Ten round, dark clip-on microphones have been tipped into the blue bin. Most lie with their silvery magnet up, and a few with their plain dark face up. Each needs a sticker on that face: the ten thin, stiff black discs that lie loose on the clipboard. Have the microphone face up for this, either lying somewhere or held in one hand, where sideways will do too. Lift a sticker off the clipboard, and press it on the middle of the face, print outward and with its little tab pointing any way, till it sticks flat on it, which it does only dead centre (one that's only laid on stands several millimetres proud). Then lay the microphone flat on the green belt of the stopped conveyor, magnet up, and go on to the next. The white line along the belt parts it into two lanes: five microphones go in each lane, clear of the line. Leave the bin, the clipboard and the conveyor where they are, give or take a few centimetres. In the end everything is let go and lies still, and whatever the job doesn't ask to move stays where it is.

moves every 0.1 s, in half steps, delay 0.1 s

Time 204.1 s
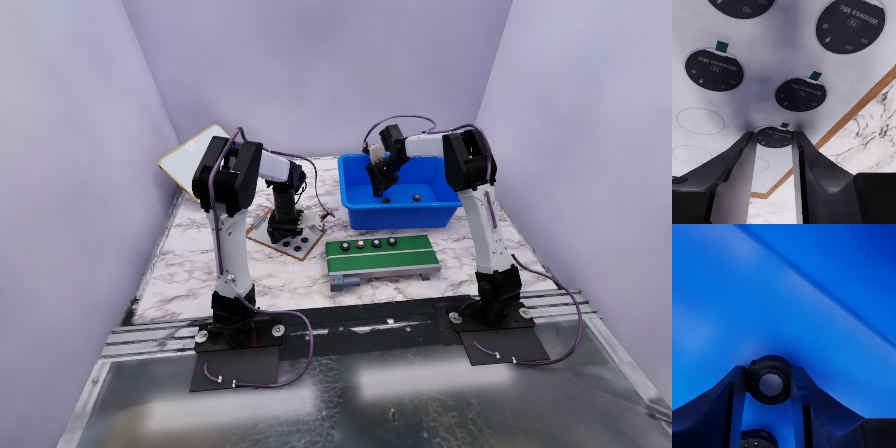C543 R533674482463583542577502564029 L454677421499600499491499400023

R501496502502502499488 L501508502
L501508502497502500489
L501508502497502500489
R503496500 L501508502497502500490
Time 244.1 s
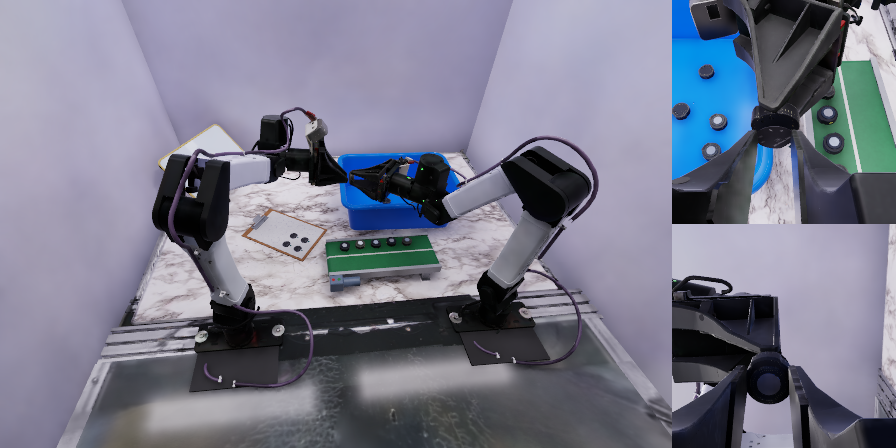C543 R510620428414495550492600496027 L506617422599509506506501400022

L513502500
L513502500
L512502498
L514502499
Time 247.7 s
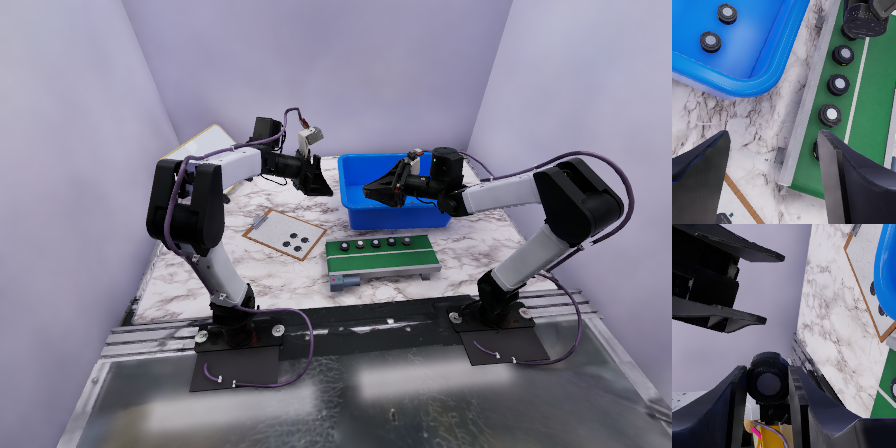C543 R519626421409514539522596516027 L493629423588538528539474411055

R539534466525476454490 L441538507461452529484
R542534466523476453490 L443540505461454529488
R542536463523476453490 L446544503461454529500
R545534464523478453490 L446550503459454528500
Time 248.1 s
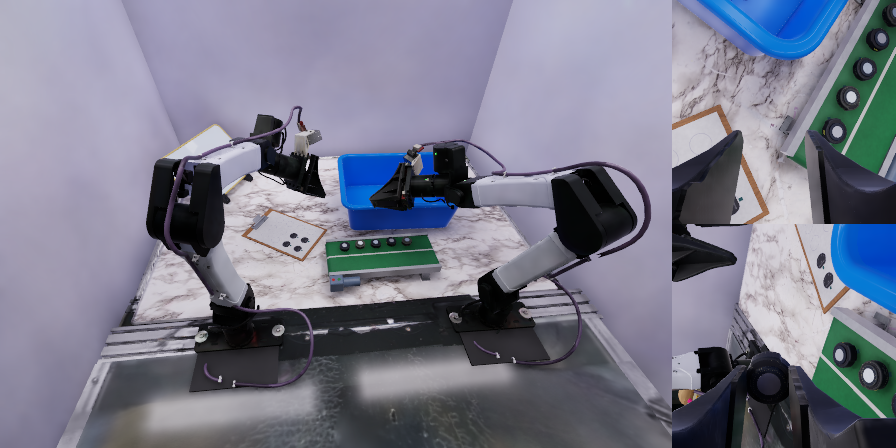C543 R523631417410529532539587531027 L488633425576554537559468426039

R547534462525478454490 L446552503457454530500
R548534464523478453490 L446550503457454530500
R548534467523480453490 L446548503458454531500
R549532468525480451490 L445546498460454530500
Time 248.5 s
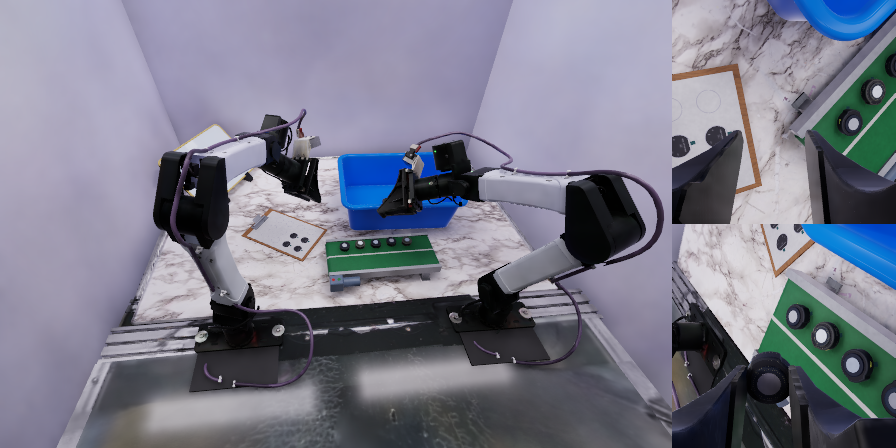C543 R528635412414544527552572546027 L484640426561570538575465445039

R549534468525482451490 L443546497460454530500
R549532465525480451490 L442546495460454530500
R548530467526480453490 L442544495458454531500
R550528470526482453490 L442544495458454531500
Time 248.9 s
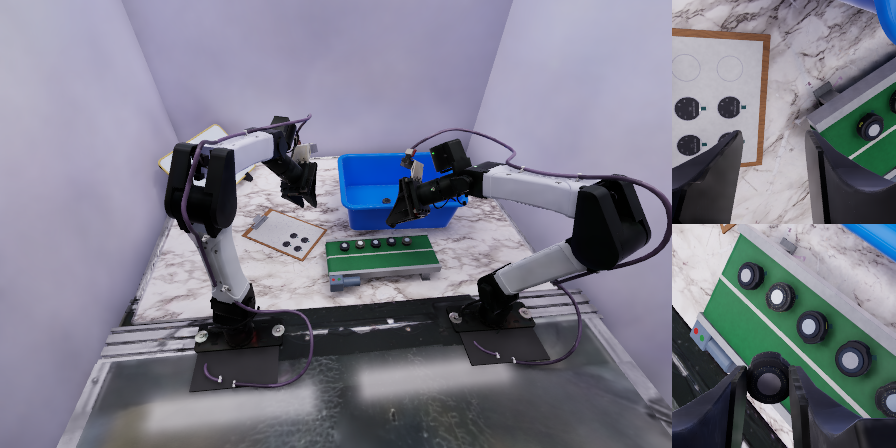C543 R533641407423559525560554559027 L480646428544583534588468466039

R550528470526482453490 L442544493458454531500
R550528473526482453490 L440544489458454531500
R551528474526482453490 L440544487458454531500
R551530477525484454490 L442542485458454531500
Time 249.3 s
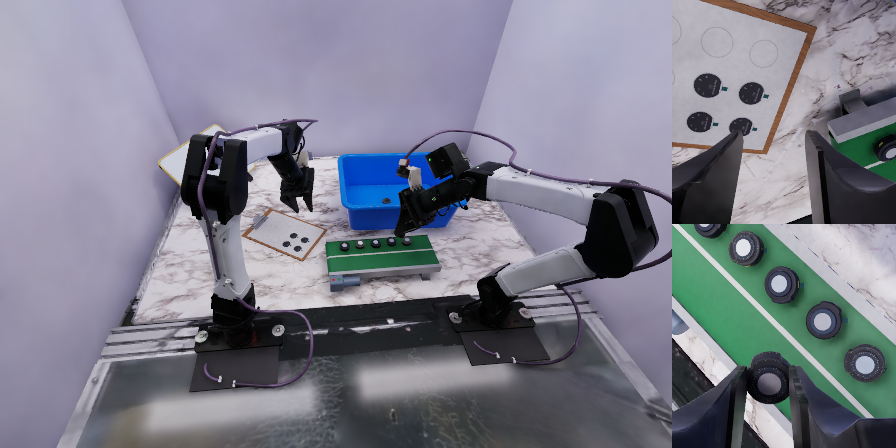C543 R538646402434570526562532572027 L476653430526593525596476488039

R551534477523488456490 L443542484460456530500
R548536479518490462490 L446538482463460527500
R546542481514494466490 L448534480466466525500
R543552486509496470490 L451526478471470521500
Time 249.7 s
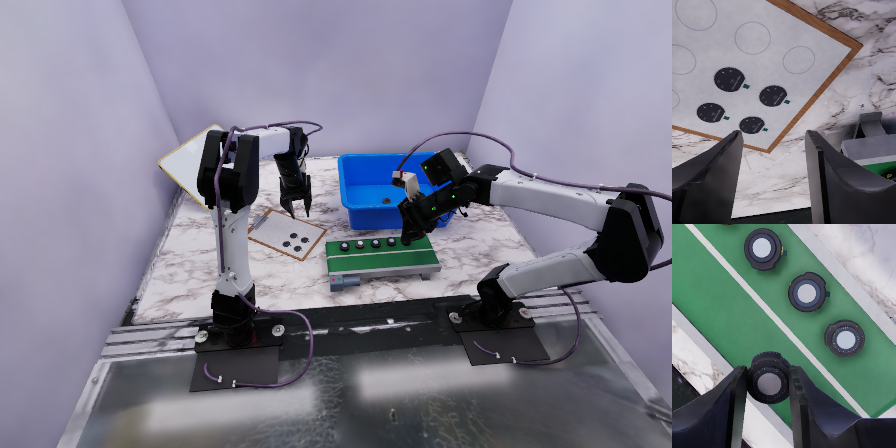C543 R541649399444577530559512580027 L473660431512598513599487508039

R536558487505498475490 L452522479477474519500
R528546490503500482490 L457512478481480515500
R520538496502502490490 L459516481484482513500
R510528502 L462520485486486511500
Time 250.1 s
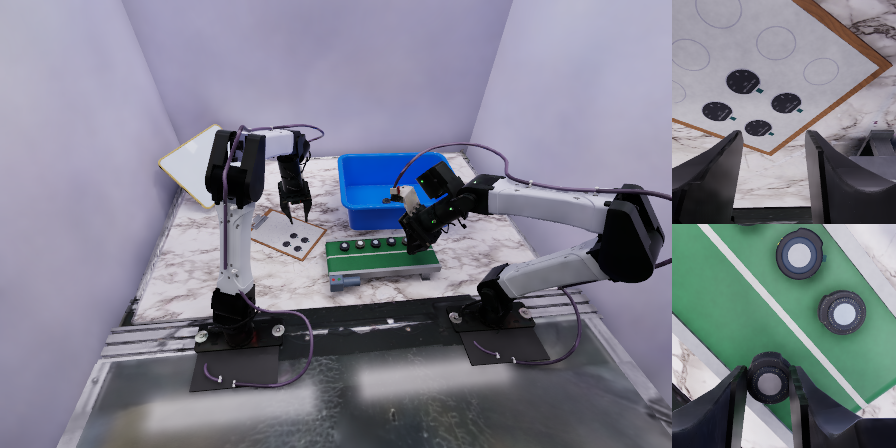C543 R546657396452582530557503582027 L471664430505600506598494518039

R507528502 L462524485488486510500
R506524501 L463522486488488510500
R504518502 L463520486491490508500
R504514502 L464520488492492506500
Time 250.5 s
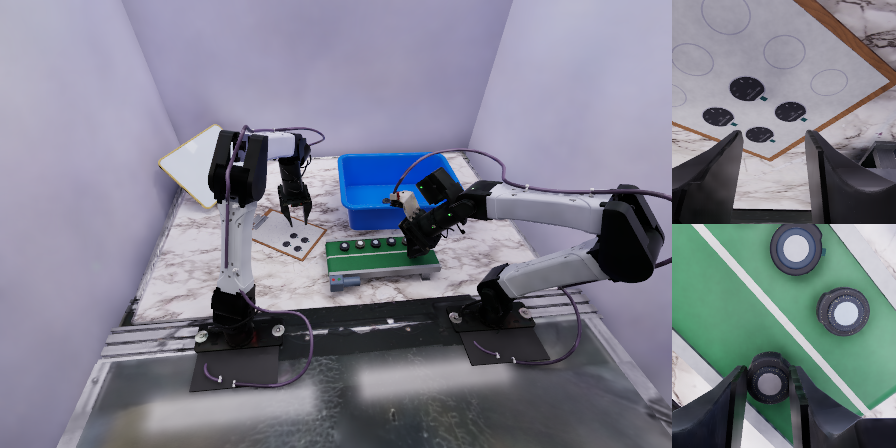C543 R546660396453583531557502582027 L471666430502600503598497521039

R504514502 L466522486492492506500
R507516499 L465526485491494505500
R507516499 L464530481489494506500
R509516498 L462526479489494506500
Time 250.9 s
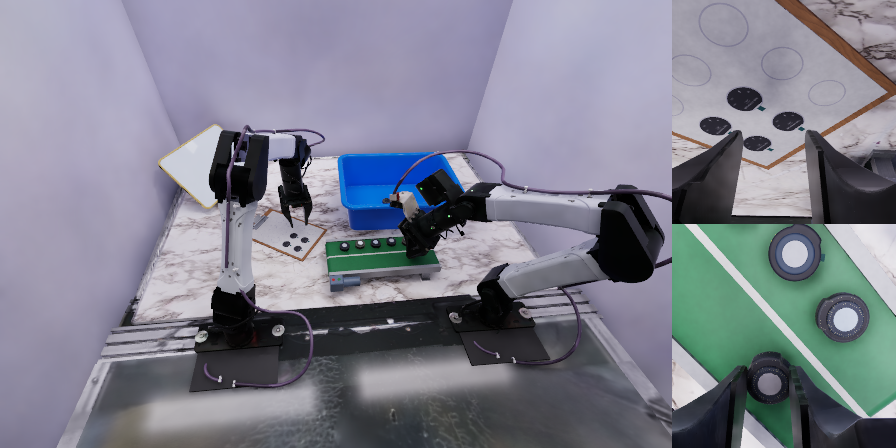C543 R546661397452582532557501582027 L471669431502600504598497522039

R509514498 L465520479489494506500
R507512497 L465514479489494506500
R509510498 L465512479489494506500
R509510498 L465510479489494506500
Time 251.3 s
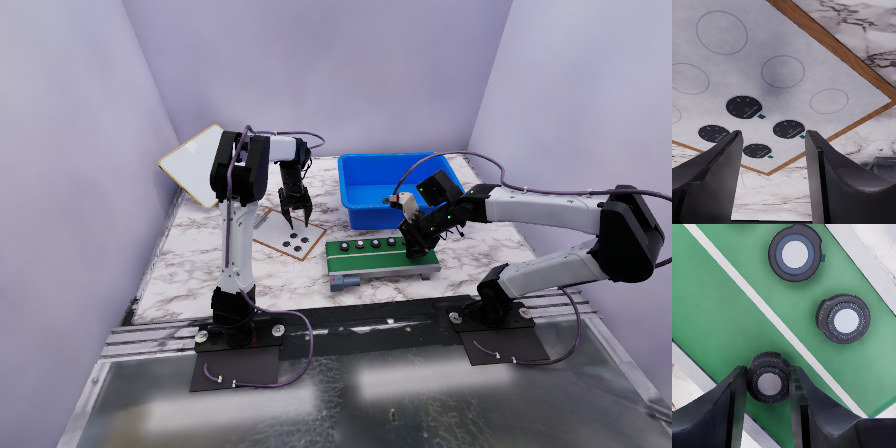C543 R546661397452582532557501582027 L471670431502600504598497522039

R507510497 L464510481489494506500
R506508498 L468508480491494505500
R503504497 L473504483493496503500
L486500486494500502500
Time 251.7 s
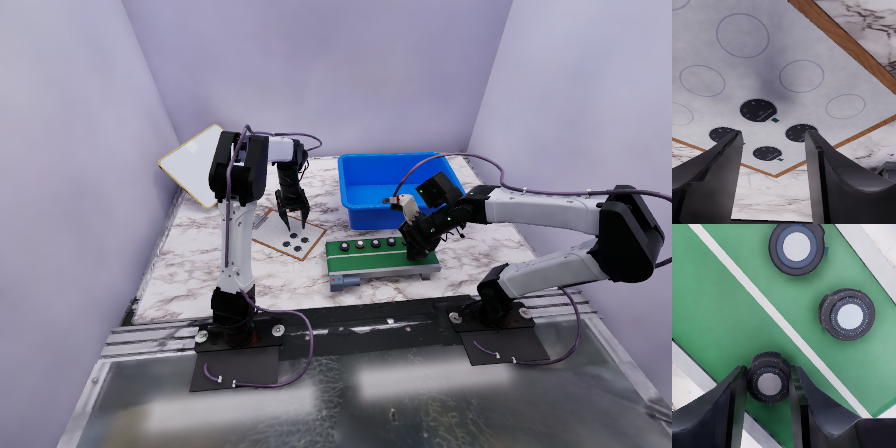C543 R546663396453582532557501582027 L468671430501600501597499525039

L498496491
L502494496
L502494499
L501496502
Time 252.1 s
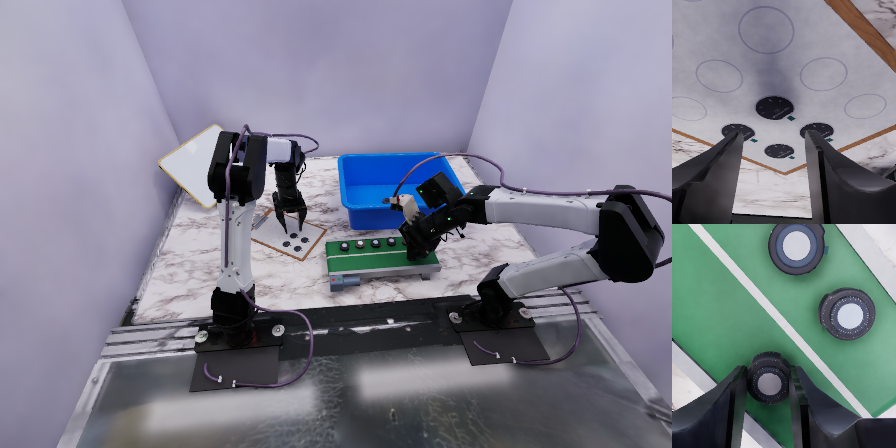C543 R546663396453582532557501582027 L466672428500600499597501525039

L501496502
L503496503
L503496503
L503496503
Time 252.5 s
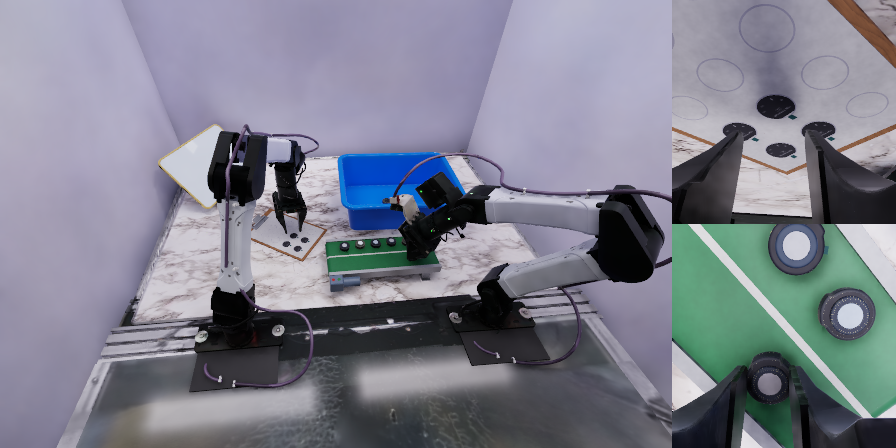C543 R546663396453582532557501582027 L466672428500600499597501525039

L503496503
L503496503
L501496502
R500500500500500500520 L503496503
R500500500500500500520 L503496503
R500500500500500500518 L501496502
L501496502
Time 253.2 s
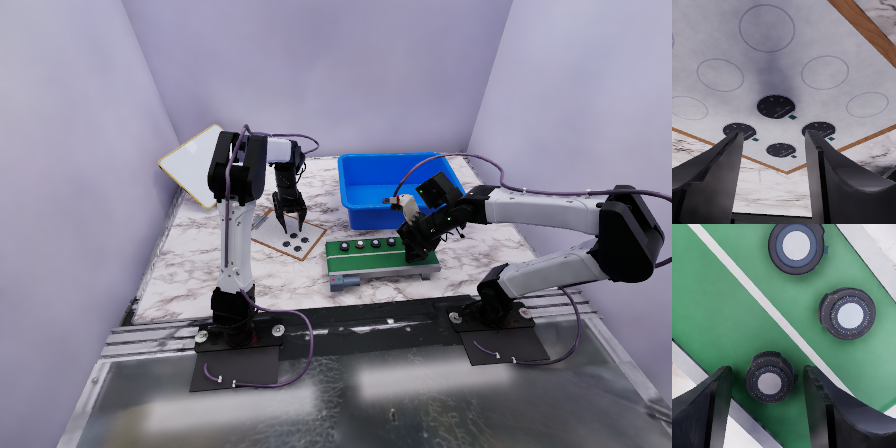C543 R546663396453582532557502582045 L466672428500600499597501525039

L501496502
L501496502
L501496502
R500484500 L501496502
R500468500 L501496502
R500432503 L501498502
R497396505
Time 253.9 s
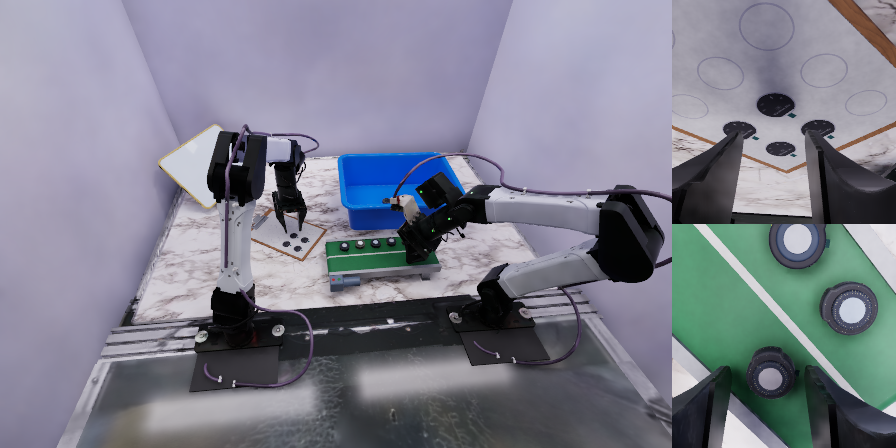C543 R547662396454583531557502582046 L466671428500600499597500525039

R492368525504496502500
R495362535503490500500
R495378561497482497500
R495396576495474494500
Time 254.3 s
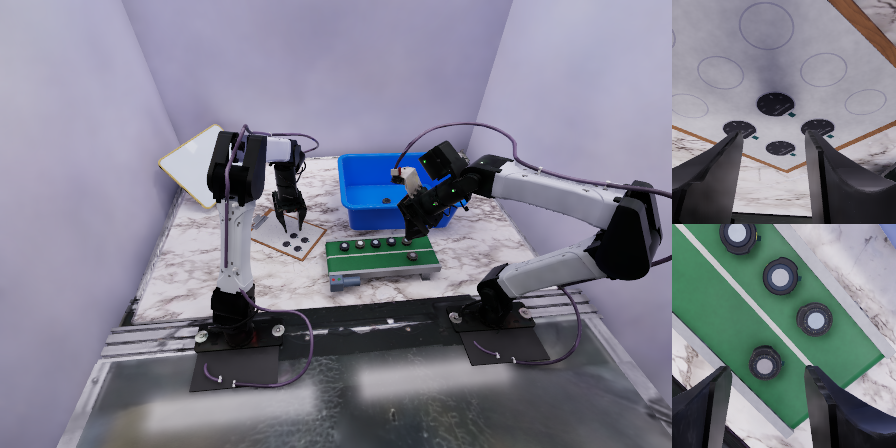C543 R544639404452580535558500581046 L466671428500600499597500525039

R491426574493468495500
R486442565495464497500
R484450557497462500500
R486460534498468501500
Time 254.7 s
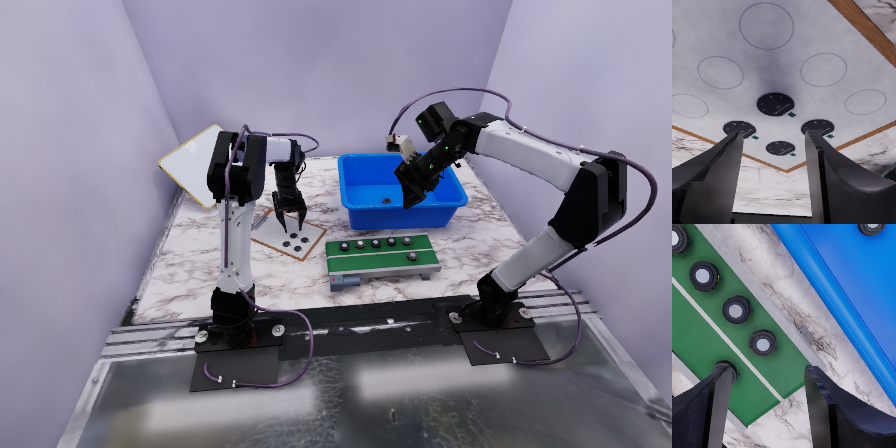C543 R543631417452583529552501585046 L466671428500600499597500525039

R484466541500470503500
R485470548500470503500
R481466569500470503500
R484474554501474504500
